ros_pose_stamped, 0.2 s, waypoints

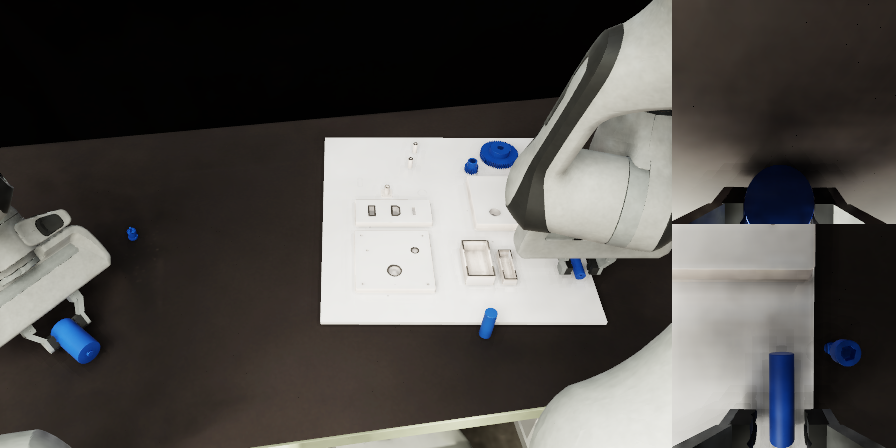R 414 -392 24, -1 0 -100, -10 -99 0, 27. L 381 307 21, -44 -45 -77, 71 -70 0, 32. Camera -107 5 716, 68 -7 -73, -10 -99 0
right_pose: {position: {x: 0.4137, y: -0.3923, z: 0.0244}, orientation: {x: 0.999, y: -0.050, z: -0.003, w: 0.001}}
right_gripper: {position: 0.0271}
left_pose: {position: {x: 0.3808, y: 0.3072, z: 0.0210}, orientation: {x: 0.868, y: 0.365, z: -0.311, w: 0.130}}
left_gripper: {position: 0.0322}

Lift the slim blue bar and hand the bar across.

right_pose: {position: {x: 0.4137, y: -0.3933, z: 0.0216}, orientation: {x: 0.999, y: -0.050, z: -0.001, w: 0.001}}
right_gripper: {position: 0.0291}
left_pose: {position: {x: 0.3808, y: 0.3072, z: 0.0211}, orientation: {x: 0.868, y: 0.364, z: -0.310, w: 0.130}}
left_gripper: {position: 0.0219}
